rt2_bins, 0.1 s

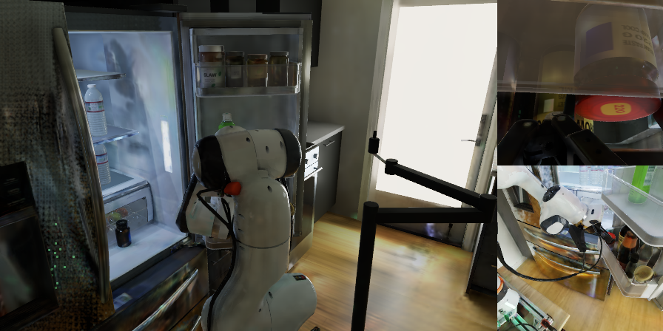R 484 -317 138, 57 -41 -71, 58 82 0, 66. Camera -406 456 789, 65 -68 -34, -72 -69 0

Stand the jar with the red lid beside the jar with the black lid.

0 128 128 128 128 128 128 179
